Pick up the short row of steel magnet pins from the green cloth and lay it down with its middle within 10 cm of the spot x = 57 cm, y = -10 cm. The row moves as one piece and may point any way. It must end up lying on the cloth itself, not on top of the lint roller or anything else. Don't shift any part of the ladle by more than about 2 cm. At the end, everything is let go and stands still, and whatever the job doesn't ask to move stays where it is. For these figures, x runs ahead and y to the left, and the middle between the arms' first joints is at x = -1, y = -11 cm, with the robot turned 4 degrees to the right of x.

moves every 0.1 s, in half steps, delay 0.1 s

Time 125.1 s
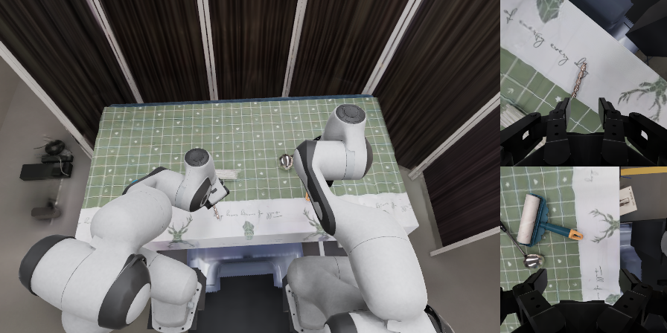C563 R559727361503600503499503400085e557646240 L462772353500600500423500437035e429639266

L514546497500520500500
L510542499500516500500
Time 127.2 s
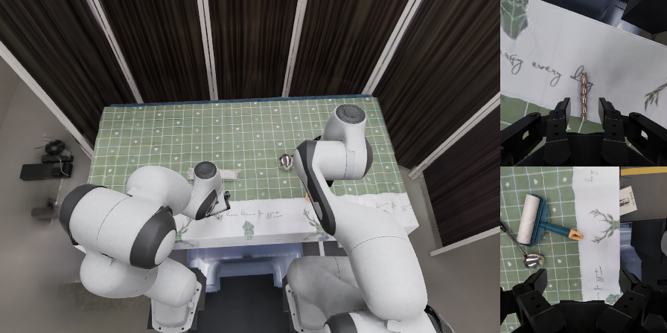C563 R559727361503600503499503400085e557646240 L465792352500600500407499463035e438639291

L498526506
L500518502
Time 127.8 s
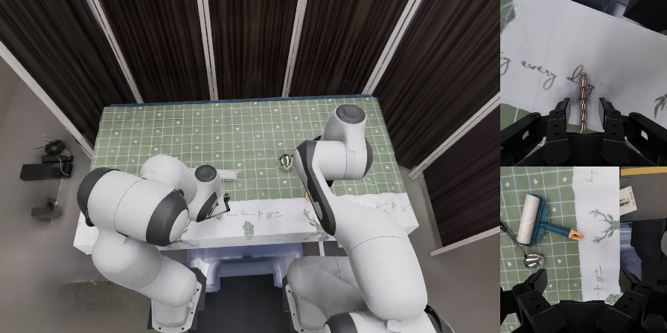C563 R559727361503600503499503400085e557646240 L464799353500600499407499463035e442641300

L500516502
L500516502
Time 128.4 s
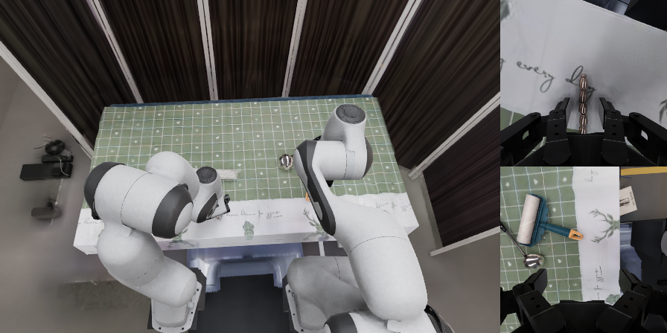C563 R559727361503600503499503400085e557646240 L464802353499600500407499463035e443642304

L500500502500500500466
L500500500500500500466
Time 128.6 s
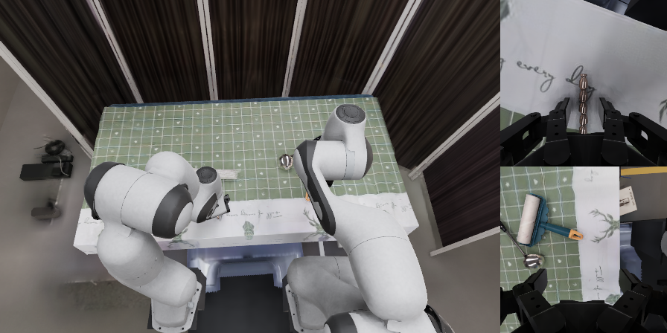C563 R559727361503600503499503400085e557646240 L464802353499600500407499463033e443642304

L500502500500500500468
L500502498500500500478
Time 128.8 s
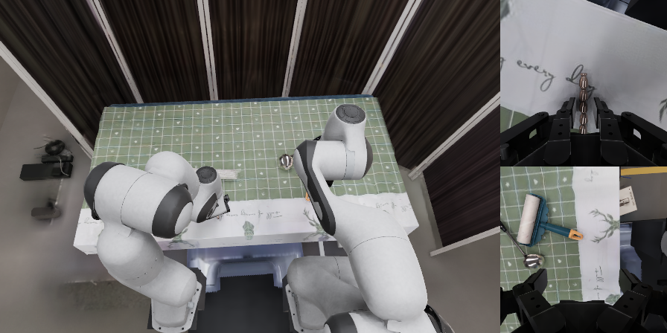C563 R559727361503600503499503400085e557646240 L464802353500600500407500463018e443642304

L498502498500500500487
L498502498500500500490
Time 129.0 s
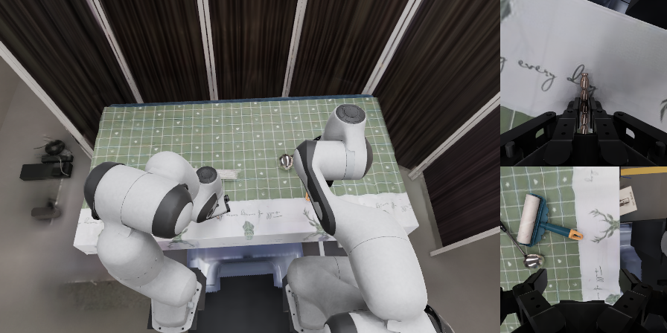C563 R559727361503600503499503400085e557646240 L465801354500600500407500463010e443642304

L498502498500500500490
L498502498500500500490
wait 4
L498496498
L498490498
L498462498
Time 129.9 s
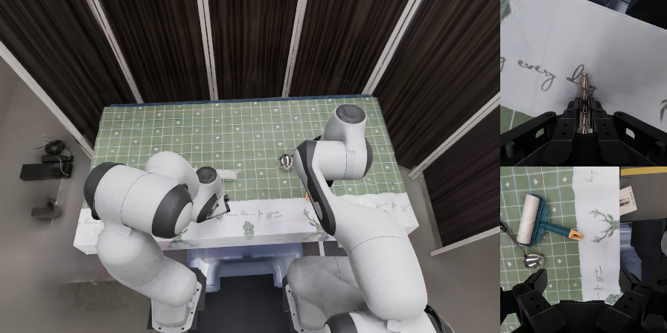C563 R559727361503600503499503400085e557646240 L464801353500600500407500463010e443642303

L502436502
L503412508
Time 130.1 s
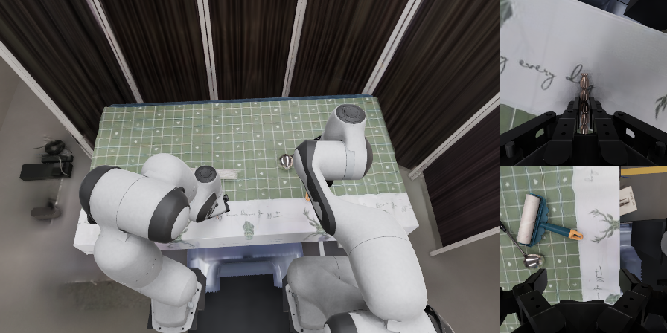C563 R559727361503600503499503400085e557646240 L464798353499600500407500463010e441641298

L505410512
L505446510
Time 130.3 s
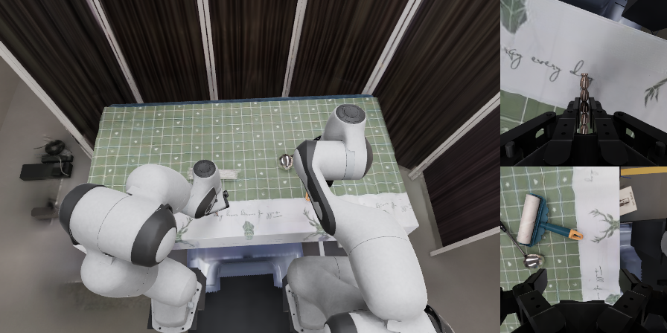C563 R559727361503600503499503400085e557646240 L464789354499600500407500463010e436638288

L504482502
L502508498
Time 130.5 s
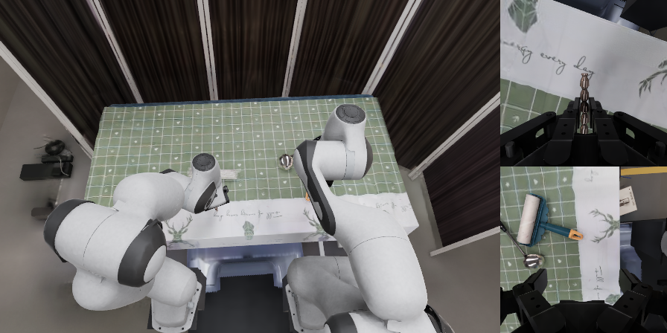C563 R559727361503600503499503400085e557646240 L464784355499600500407499463010e434638282

L504502502
L504494502
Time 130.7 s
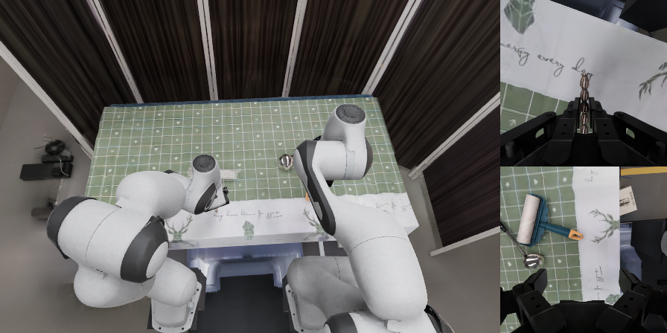C563 R559727361503600503499503400085e557646240 L464785355499600500407499463010e434638283

L504494500
L502496500
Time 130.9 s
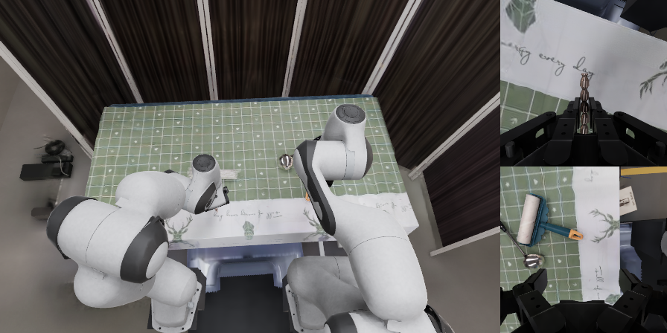C563 R559727361503600503499503400085e557646240 L465784355499600500407500463010e434638283

L502500500
hold
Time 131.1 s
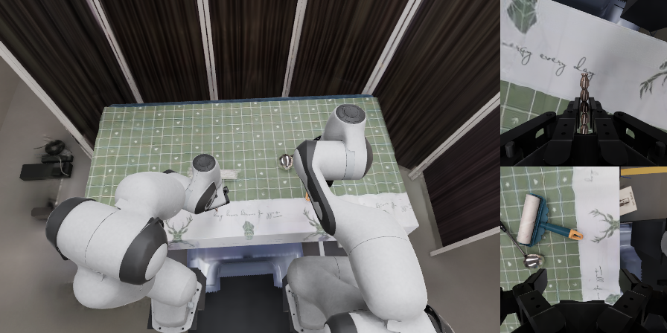C563 R559727361503600503499503400085e557646240 L465784355500600500407500463010e434638283

hold
L507492522
L513484545
L518480565
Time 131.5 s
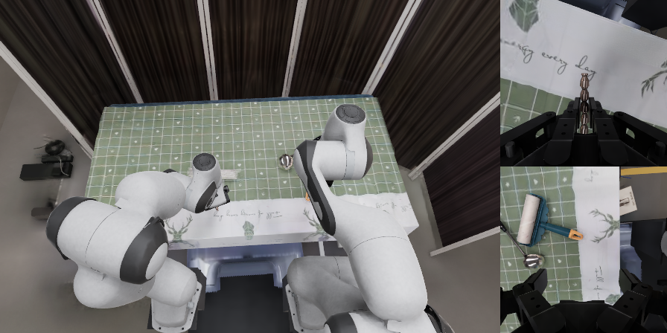C563 R559727361503600503499503400085e557646240 L466783358500600501407500463010e434638284

L518484569
L514488557
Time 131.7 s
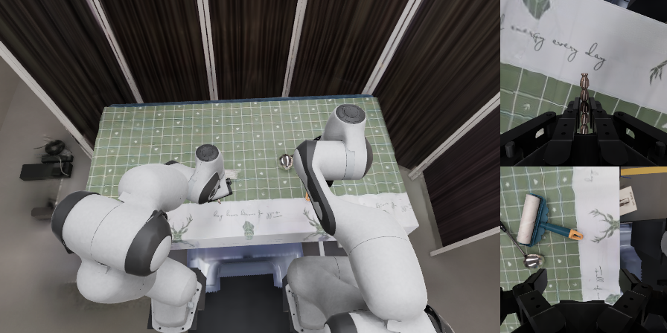C563 R559727361503600503499503400085e557646240 L468781364500600500407500463010e436638287

L514488557
L514488561
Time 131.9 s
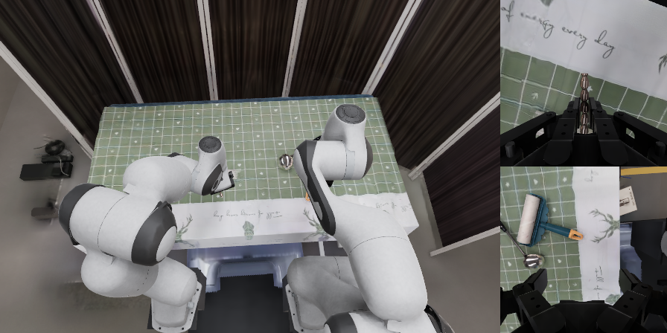C563 R559727361503600503499503400085e557646240 L469780370500600500407500463010e437639291

L516490567
L516494569
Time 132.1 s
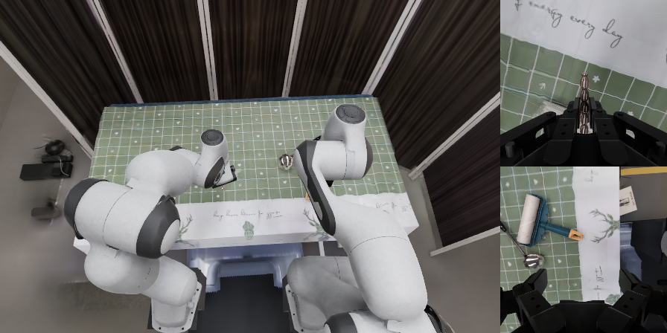C563 R559727361503600503499503400085e557646240 L471779377500600500407500463010e439639295

L518494567
L516494567
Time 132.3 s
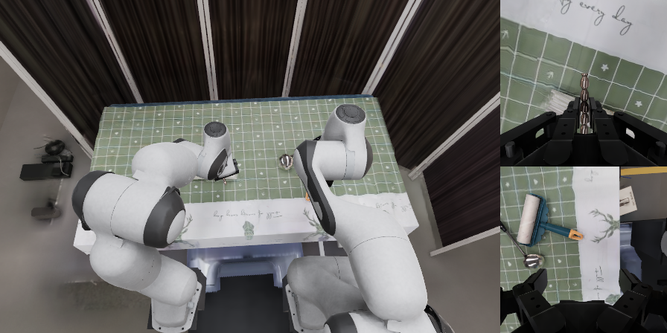C563 R559727361503600503499503400085e557646240 L473778383500600500407500463010e440641299

L516496567
L516498569
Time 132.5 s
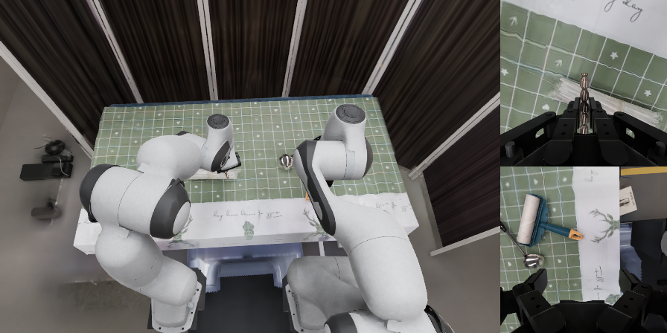C563 R559727361503600503499503400085e557646240 L475777390500600500407500463010e442642304

L516498567
L516502567
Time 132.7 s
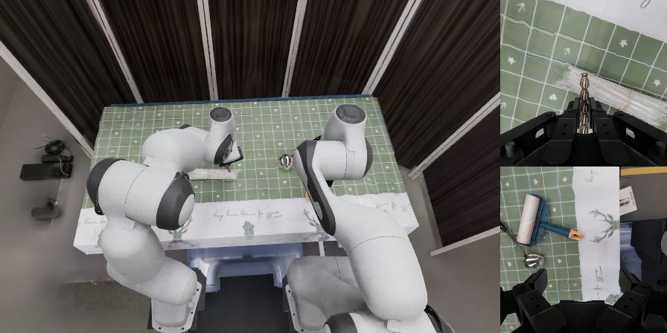C563 R559727361503600503499503400085e557646240 L477777397500600500407500463010e444644309

L516506567
L516508567
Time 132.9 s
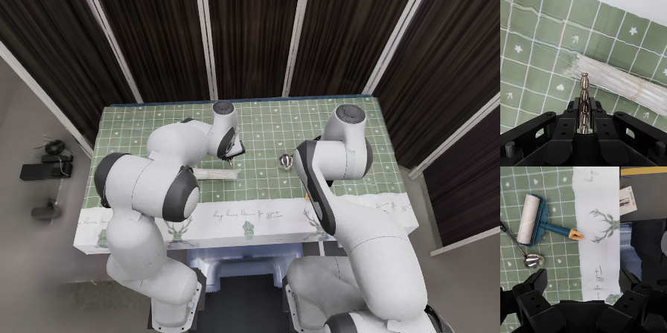C563 R559727361503600503499503400085e557646240 L478778404500600500407500463010e445647313

L516518565
L516526563
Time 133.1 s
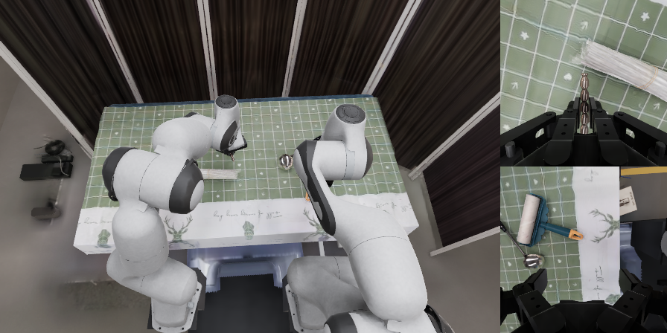C563 R559727361503600503499503400085e557646240 L480779410500600500407500463010e447650319

L514532559
L509546545
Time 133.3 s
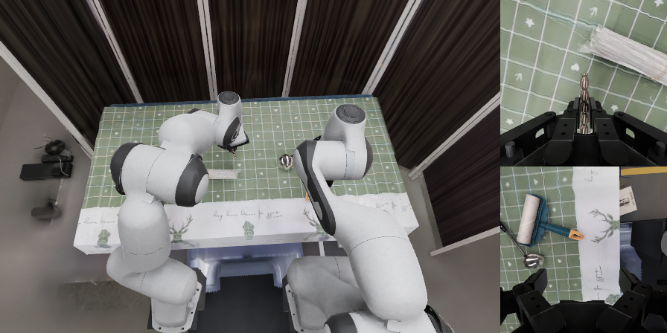C563 R559727361503600503499503400085e557646240 L482782416500600500407500463010e449653324

L504552526
L503552518
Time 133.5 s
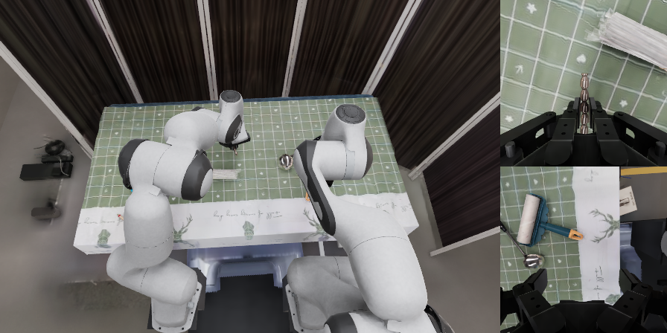C563 R559727361503600503499503400085e557646240 L483787420500600500407500463010e451657329

L503530514
L501520510
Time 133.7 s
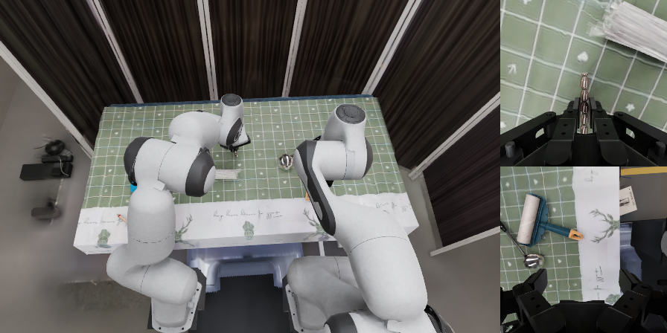C563 R559727361503600503499503400085e557646240 L483792422500600500407500463010e452660332

L500522504
L498530504
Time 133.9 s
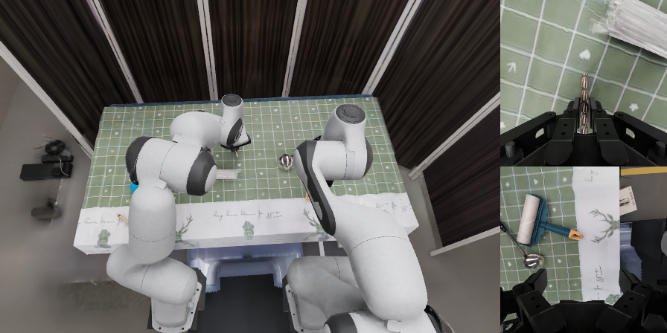C563 R559727361503600503499503400085e557646240 L483794422500600500407500463010e452662333

L500526506
L500514506
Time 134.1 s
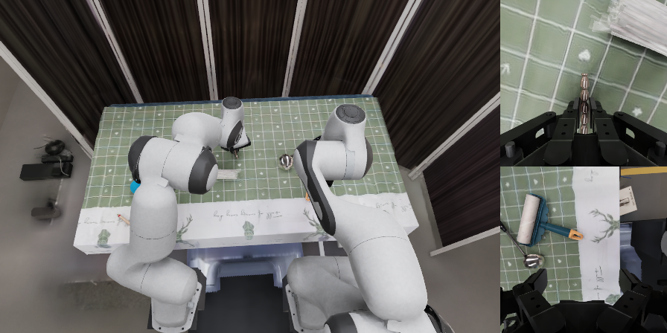C563 R559727361503600503499503400085e557646240 L483797422500600500407500463010e452663334

L500506504
L500510502
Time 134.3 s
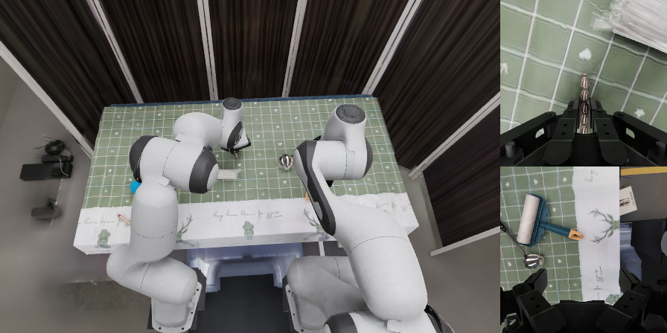C563 R559727361503600503499503400085e557646240 L483798422500600500407500463010e453664335

L498512502
L498516504
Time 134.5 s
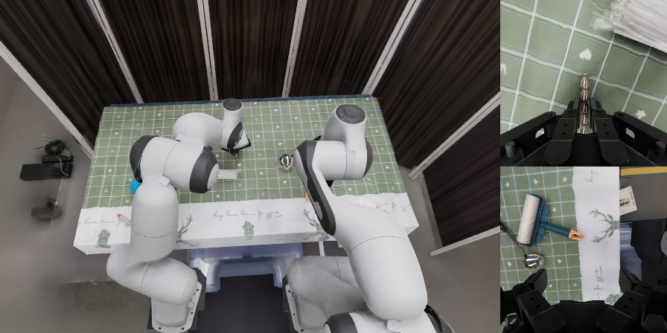C563 R559727361503600503499503400085e557646240 L484799422500600500407500463010e453664335

L498514504
L500508504
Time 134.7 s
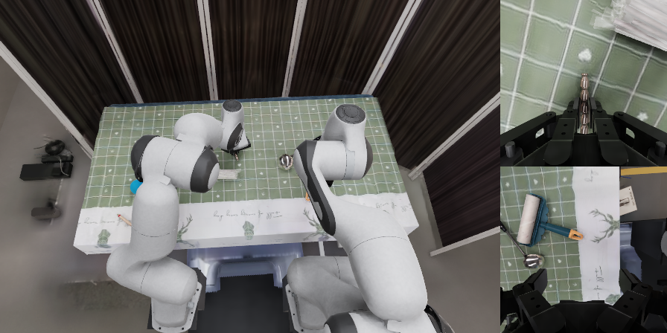C563 R559727361503600503499503400085e557646240 L483801422500600500407500463010e453665336

hold
hold
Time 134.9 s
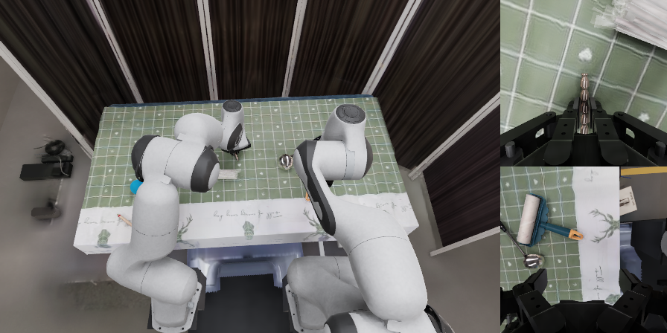C563 R559727361503600503499503400085e557646240 L483801422500600500407500463010e453665336

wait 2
L498500502500500500520
L498500502500500500520
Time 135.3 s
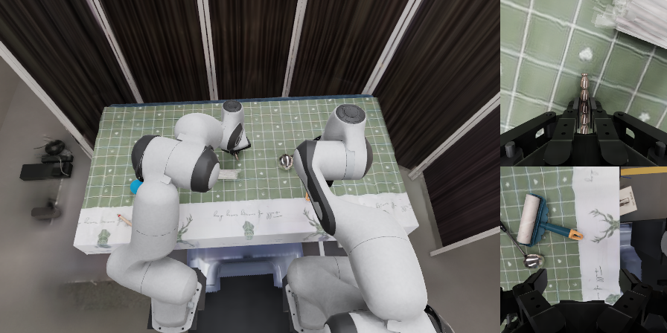C563 R559727361503600503499503400085e557646240 L484801422500600500407500463010e453665336

L498500500500500500520
L500498500500500500511
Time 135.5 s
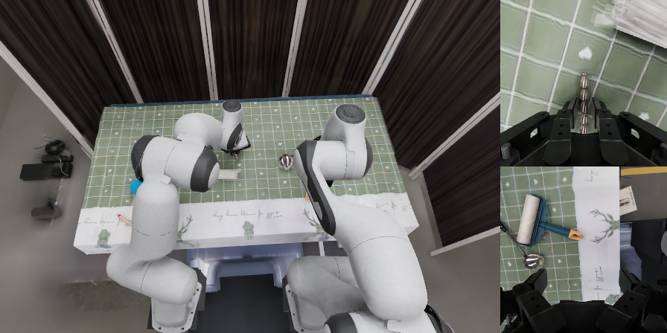C563 R559727361503600503499503400085e557646240 L483802423500600500407500463024e453666337

L500478500
L500460500
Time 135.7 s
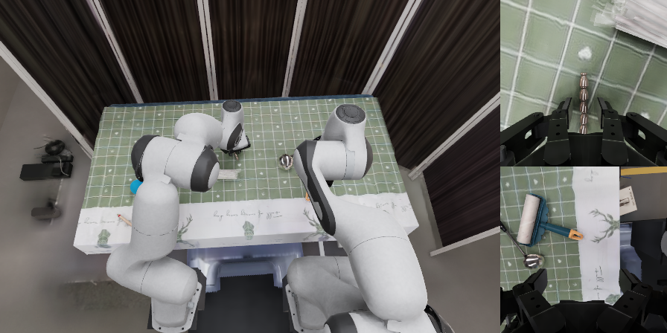C563 R559727361503600503499503400085e557646240 L483801423500600500407500463030e453665336

L500424498
L498406496
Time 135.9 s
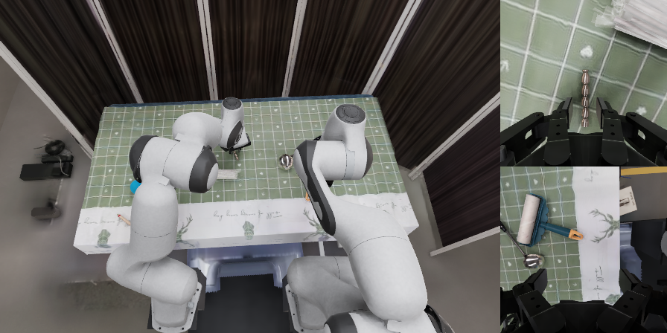C563 R559727361503600503499503400085e557646240 L484796423500600500407500463030e452663334

L498398494
L496402494
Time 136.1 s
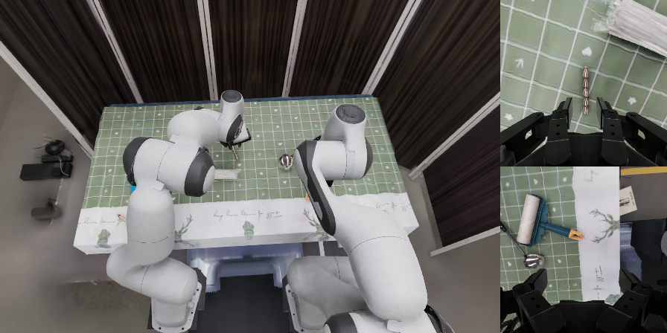C563 R559727361503600503499503400085e557646240 L484786423500600500407500463030e451659330

L498446494
L498484496
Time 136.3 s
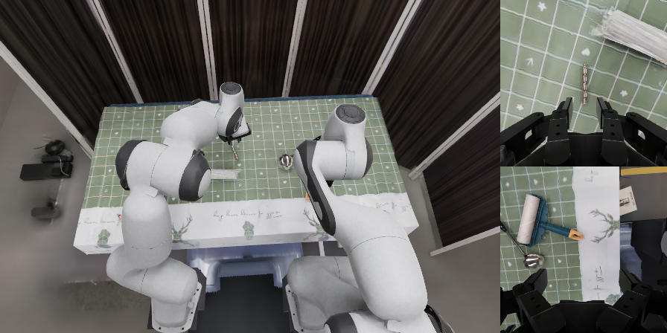C563 R559727361503600503499503400085e557646240 L484777423500600500407500463030e449655326

L498510498
L500504500
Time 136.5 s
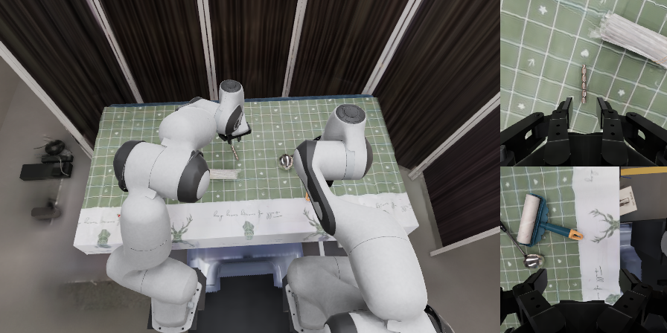C563 R559727361503600503499503400085e557646240 L483777423500600500407500463030e449655326

L500492500
L500494498
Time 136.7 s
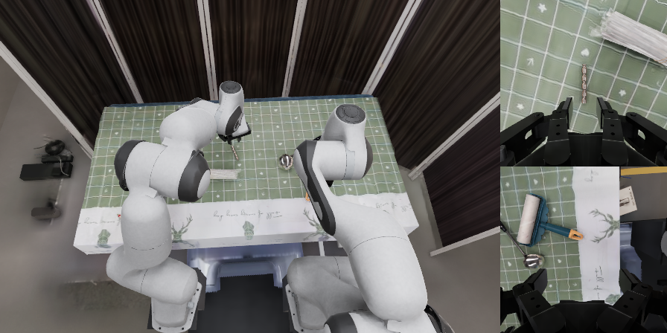C563 R559727361503600503499503400085e557646240 L483777423500600500407500463030e449655326

hold
hold
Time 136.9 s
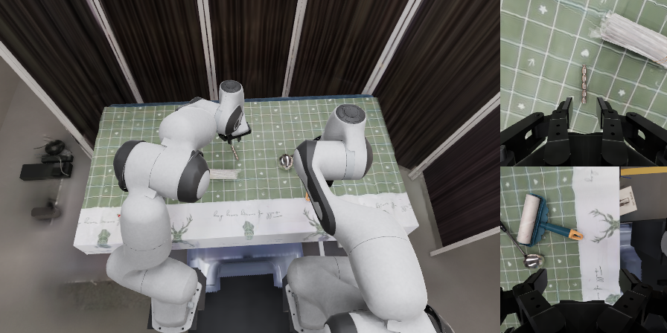C563 R559727361503600503499503400085e557646240 L483776423500600500407500463030e449655326

hold
hold
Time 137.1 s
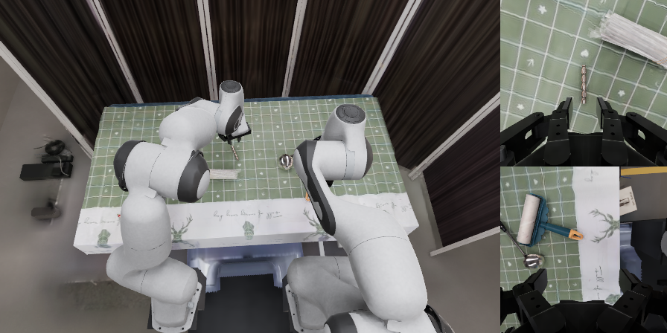C563 R559727361503600503499503400085e557646240 L483777423500600500407500463030e449655326

hold
hold
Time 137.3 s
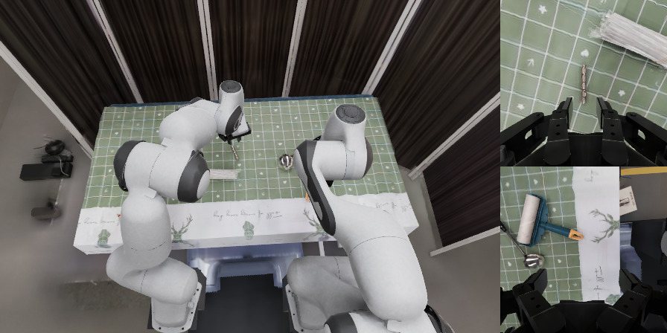C563 R559727361503600503499503400085e557646240 L483777423500600500407500463030e449655326

hold
hold
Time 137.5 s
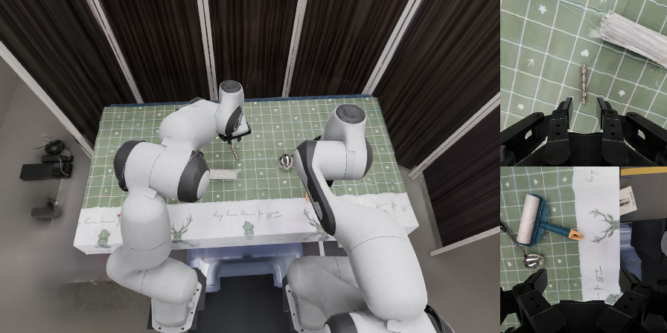C563 R559727361503600503499503400085e557646240 L483777423500600500407500463030e449655326

hold
hold
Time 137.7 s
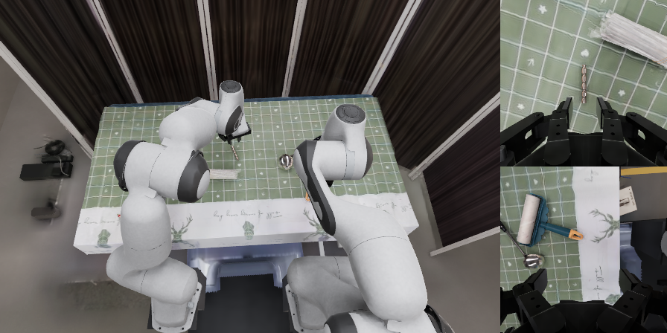C563 R559727361503600503499503400085e557646240 L483777423500600500407500463030e449655326

hold
hold
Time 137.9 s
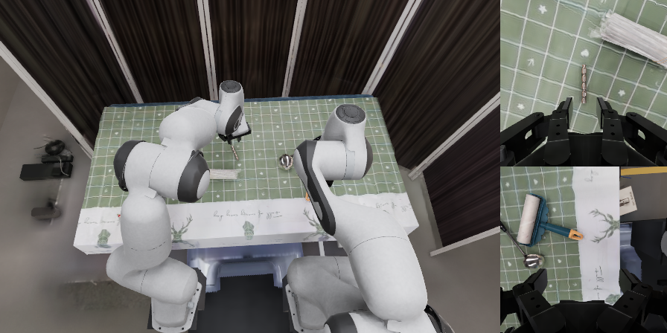C563 R559727361503600503499503400085e557646240 L483777423500600500407500463030e449655326

hold
hold
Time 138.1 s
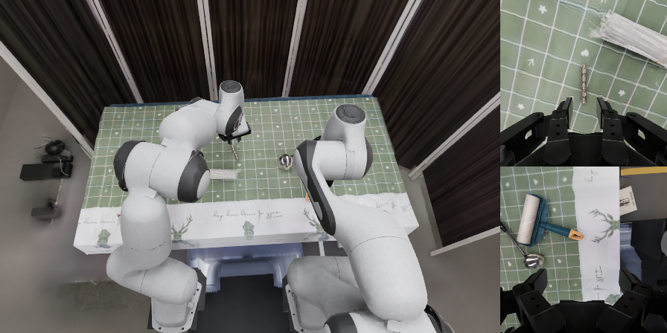C563 R559727361503600503499503400085e557646240 L483777423500600500407500463030e449655326

done
